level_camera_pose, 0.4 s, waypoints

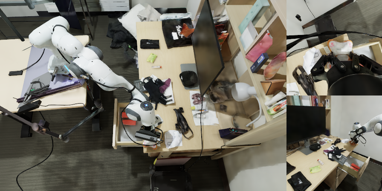R 70 1246 279, 10 93 -35, -94 21 27, 62. Camera 1275, 1 90 44, 100 -1 0
R517812320510593465406521527062

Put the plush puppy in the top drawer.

R511801324506593463409520536022
